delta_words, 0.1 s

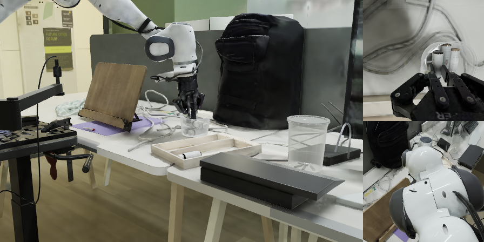R 35 274 1340, 10 99 7, 80 -12 59, 22. Camera 337, 0 21 98, 100 0 0

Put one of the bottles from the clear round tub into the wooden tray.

R left 6 up 63 near 5 tipnear 2 ccw 7 tipleft 1 close 22
